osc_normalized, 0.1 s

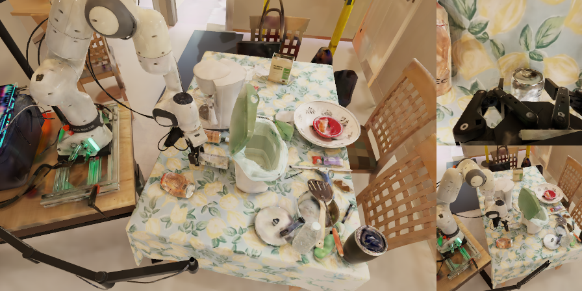R 429 -136 31, 12 -7 -99, 47 88 -1, 76. Camera 343 -814 932, 16 62 -77, 97 -24 1

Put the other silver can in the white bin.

[0.003, -0.001, 0.000, 0.000, 0.000, 0.000, -0.72]
